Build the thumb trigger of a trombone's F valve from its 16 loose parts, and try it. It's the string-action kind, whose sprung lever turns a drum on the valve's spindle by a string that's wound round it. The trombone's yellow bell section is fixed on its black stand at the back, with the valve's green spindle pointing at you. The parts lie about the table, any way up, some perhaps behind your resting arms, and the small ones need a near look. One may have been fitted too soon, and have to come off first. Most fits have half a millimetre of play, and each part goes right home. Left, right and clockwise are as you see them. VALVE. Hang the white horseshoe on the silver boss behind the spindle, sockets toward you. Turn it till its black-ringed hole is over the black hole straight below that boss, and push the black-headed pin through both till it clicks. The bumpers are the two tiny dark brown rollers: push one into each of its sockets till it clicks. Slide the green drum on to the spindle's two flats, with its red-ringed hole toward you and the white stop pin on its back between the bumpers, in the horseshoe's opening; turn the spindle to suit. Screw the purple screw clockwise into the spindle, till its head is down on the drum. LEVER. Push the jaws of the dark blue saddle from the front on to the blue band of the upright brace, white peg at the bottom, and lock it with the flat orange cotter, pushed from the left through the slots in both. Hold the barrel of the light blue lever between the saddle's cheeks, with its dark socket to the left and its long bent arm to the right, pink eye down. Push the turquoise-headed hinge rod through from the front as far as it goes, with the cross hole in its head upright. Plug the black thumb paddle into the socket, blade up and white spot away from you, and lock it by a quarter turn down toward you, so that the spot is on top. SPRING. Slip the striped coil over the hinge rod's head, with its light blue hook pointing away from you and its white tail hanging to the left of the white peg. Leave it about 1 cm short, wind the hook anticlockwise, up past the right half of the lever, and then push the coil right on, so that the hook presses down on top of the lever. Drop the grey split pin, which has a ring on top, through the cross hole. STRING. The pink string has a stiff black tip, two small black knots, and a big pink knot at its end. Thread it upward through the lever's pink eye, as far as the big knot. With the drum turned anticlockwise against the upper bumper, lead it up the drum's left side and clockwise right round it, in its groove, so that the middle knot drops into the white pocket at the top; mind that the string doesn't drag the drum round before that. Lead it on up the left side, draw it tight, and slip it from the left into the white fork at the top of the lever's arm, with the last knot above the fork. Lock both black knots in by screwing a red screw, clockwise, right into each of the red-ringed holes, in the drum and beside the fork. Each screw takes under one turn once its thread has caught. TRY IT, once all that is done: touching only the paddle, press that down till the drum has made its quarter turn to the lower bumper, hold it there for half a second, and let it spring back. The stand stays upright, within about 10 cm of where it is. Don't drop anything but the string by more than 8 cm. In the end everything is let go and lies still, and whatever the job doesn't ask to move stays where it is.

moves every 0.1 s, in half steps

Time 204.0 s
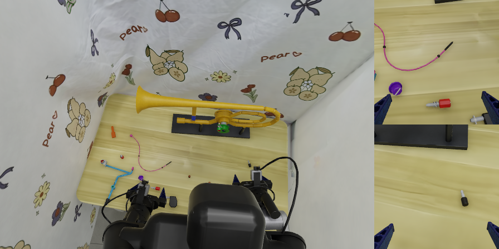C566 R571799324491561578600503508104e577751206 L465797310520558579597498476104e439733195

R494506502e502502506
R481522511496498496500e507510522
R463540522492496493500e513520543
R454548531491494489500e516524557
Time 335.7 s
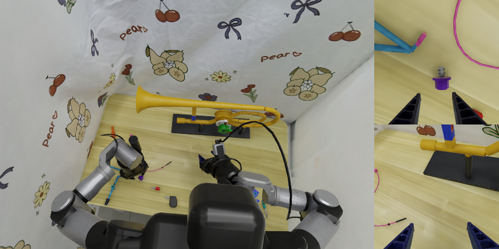C566 R522775341460559570592522533061e612730276 L446813323502600496592500540038e408732276

L504500496
hold
hold
hold
L504514506504500502500
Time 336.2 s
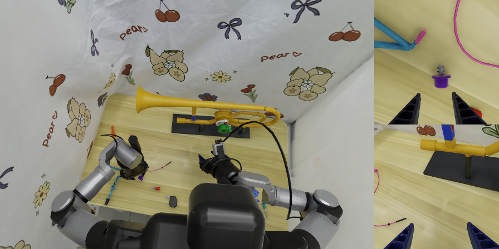C566 R522775341460559570592522533061e612730276 L446813323502600496591500541038e408732276

L509524509506500502500
L510524503
L502522500502500502500
L502520500
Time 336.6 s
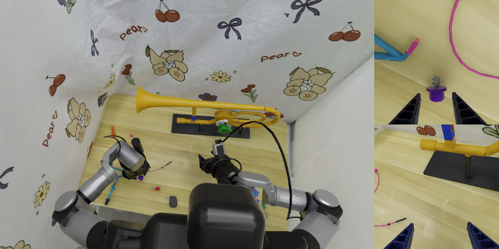C566 R522775341460559570592522533061e612730276 L447817324501600498591500541038e409734276

L504516498
L502510498
L500510500
L500512500
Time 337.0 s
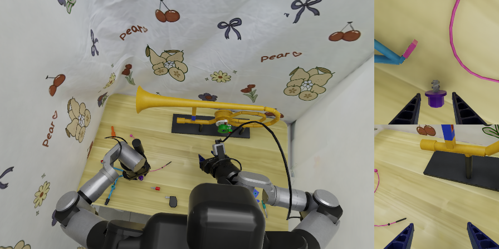C566 R522775341460559570592522533061e612730276 L447820324501600498591500541038e410735276

L502514498
L502514498
L502510498
L500504498
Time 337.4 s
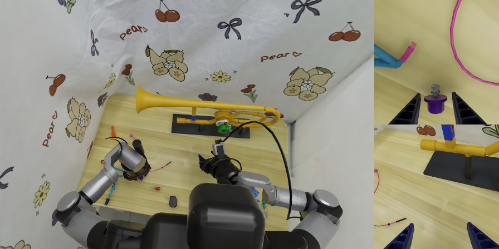C566 R522775341460559570592522533061e612730276 L448821324501600498591500541038e411736276

hold
L500502498500500500462
L500502498500500500462
L500502500500500500476
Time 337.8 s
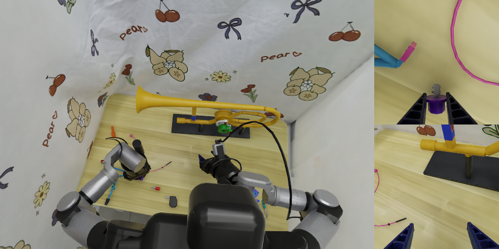C566 R522775341460559570592522533061e612730276 L448822324501600498591500541024e410736276

L500502500500500500476
L500502500500500500476
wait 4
R501520478492508503485 L504476500
R499540454482518503485 L506450500500498498490
R495534460484512503493 L506458506
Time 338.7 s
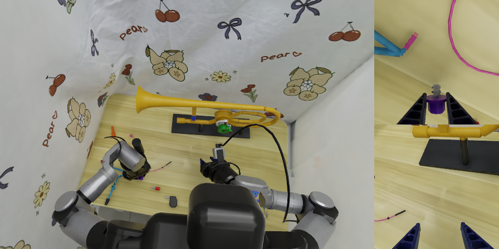C566 R522780336465564569594525525047e610734274 L448816323502600498591500542024e409734276

R496530462486512503485 L525470510503494492490
R499542452482518503485 L545470509505488484490
R493532460486512503492 L533480508503492488490
R497510486494504502500 L543486507503490484490
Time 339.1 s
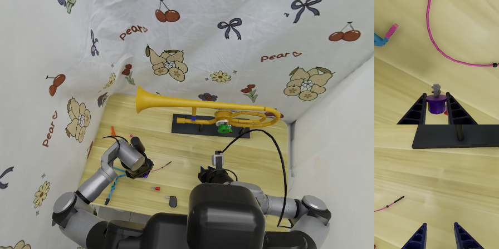C566 R522786329469569565595529514032e606739272 L455811325511599501587490548024e409734275

L563484510505482478490
L547486509505486484490
L547486509505488484490
L563484512505482478490
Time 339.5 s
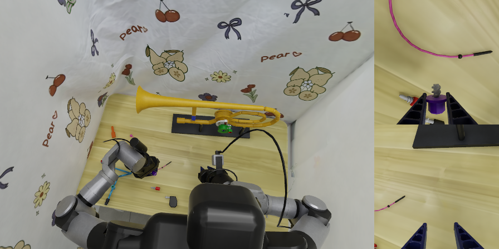C566 R522786329469569565595529514032e606739272 L467808327524597506579477557024e410737273

L549488507503488482490
L547488507505488482490
L563484512505482478490
L549486507503488484490
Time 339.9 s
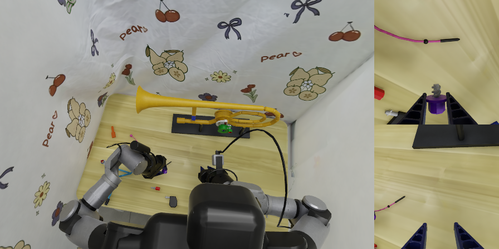C566 R522786329469569565595529514032e606739272 L478806329537592512568465564024e413741270

L547486509505488484490
L561484512507482478490
L547486507503486482490
L545486507503486482490
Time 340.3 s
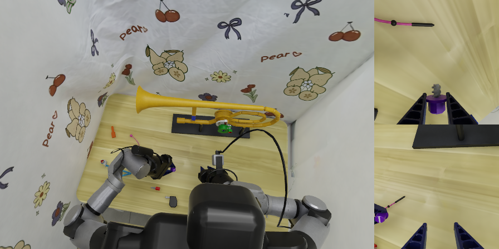C566 R522786329469569565595529514032e606739272 L489803331547586519556454569024e416745266

L561482514505482478490
L547488507503488484490
L547486507505488484490e530528474
L561484512505482478490e540534465
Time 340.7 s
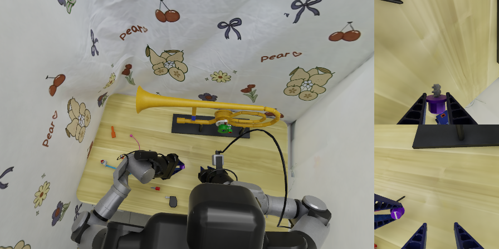C566 R522786329469569565595529514032e606739272 L500800333556578528541445573024e421750262

L549486507503486482490
L541488507503488484490
L549486507505486482490
L548488505503488482490
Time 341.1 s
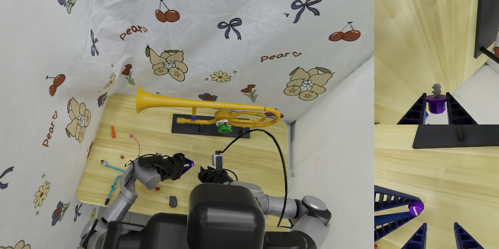C566 R522786329469569565595529514032e606739272 L510797335563569536525438574024e428755257

L528494500501494490490
L520498503502494494490
L524494504501492492490
L526494502501494490490
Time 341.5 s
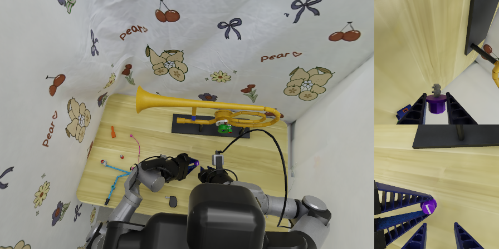C566 R522786329469569565595529514032e606739272 L515796336565564540517436575024e432757254

L520496501501496492490
L514498499500496494490
L512498501
L512498501500496496490
